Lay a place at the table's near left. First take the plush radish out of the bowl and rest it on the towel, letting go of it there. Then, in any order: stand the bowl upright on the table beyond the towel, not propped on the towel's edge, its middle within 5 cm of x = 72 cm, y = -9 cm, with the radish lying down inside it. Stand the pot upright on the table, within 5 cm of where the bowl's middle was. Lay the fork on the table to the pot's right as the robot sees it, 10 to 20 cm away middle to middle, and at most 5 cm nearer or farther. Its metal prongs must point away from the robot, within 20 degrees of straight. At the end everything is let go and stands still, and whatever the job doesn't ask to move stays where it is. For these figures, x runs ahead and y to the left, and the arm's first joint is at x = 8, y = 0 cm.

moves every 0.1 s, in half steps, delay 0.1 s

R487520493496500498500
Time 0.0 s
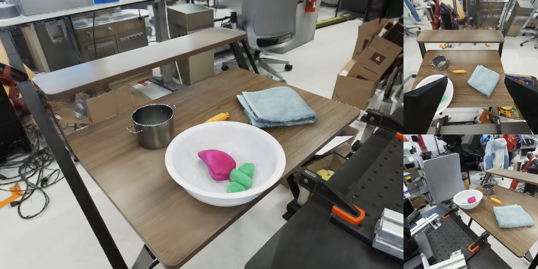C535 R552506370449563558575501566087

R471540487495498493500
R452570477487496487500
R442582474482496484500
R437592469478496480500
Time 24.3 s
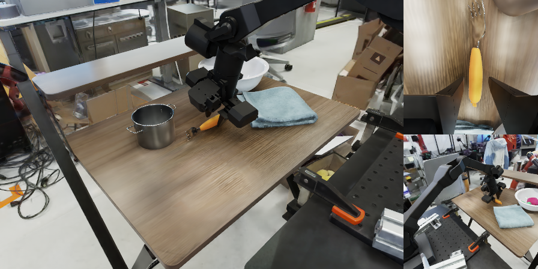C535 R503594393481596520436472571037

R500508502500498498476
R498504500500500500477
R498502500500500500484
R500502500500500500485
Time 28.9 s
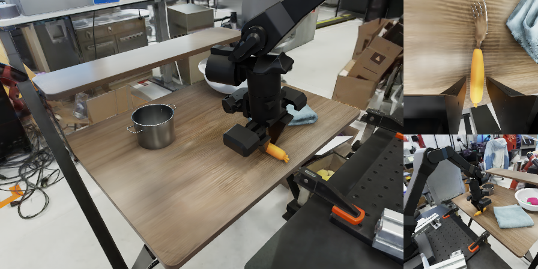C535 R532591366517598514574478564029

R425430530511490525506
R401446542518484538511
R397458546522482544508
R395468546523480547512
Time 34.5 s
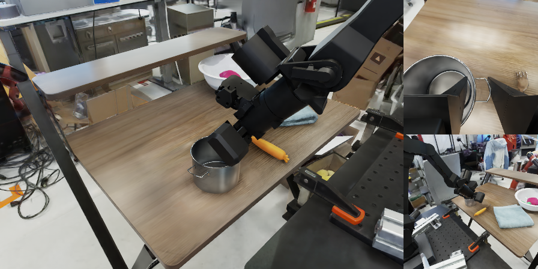C535 R508584359447576536557501582037

hold
R509474495
R515446489
R517414488
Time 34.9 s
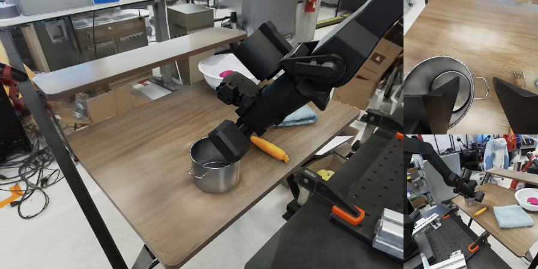C535 R509581359447576536557501582050

R517394490
R513402491
R509420495
R504458496
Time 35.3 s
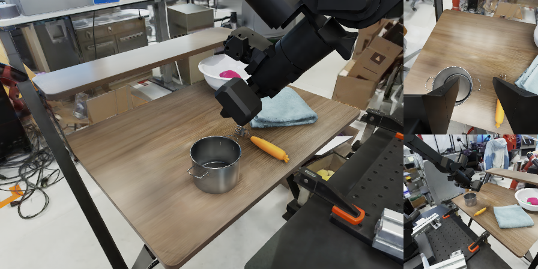C535 R511562357446576536557501582050

R502486500
hold
hold
hold
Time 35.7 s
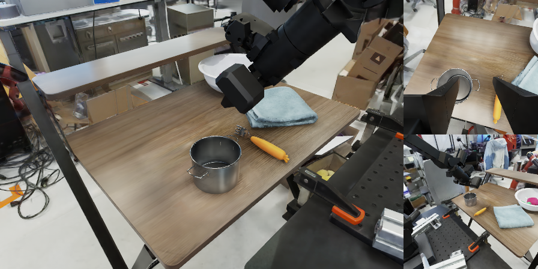C535 R511558357446576536557501582050

hold
hold
hold
hold
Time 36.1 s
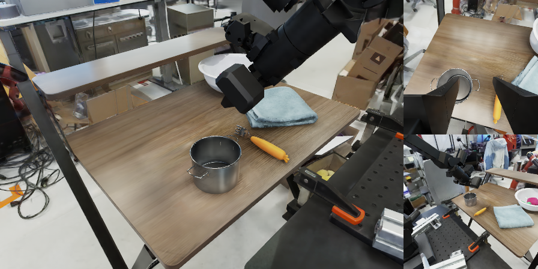C535 R511558357446576536557501582050

hold
hold
hold
hold
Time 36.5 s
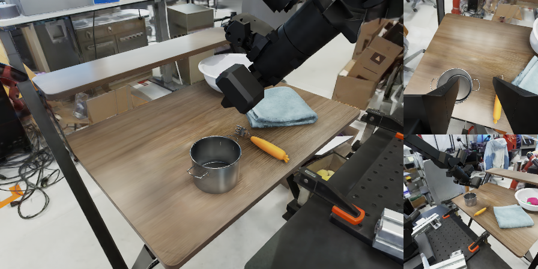C535 R511558357446576536557501582050

hold
hold
hold
hold
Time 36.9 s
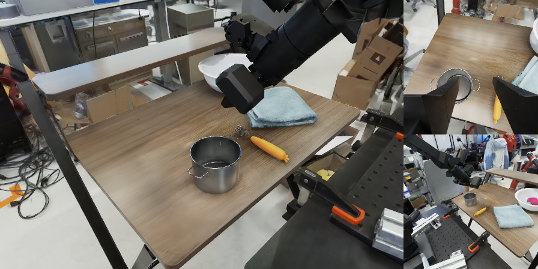C535 R511558357446576536557501582050

done
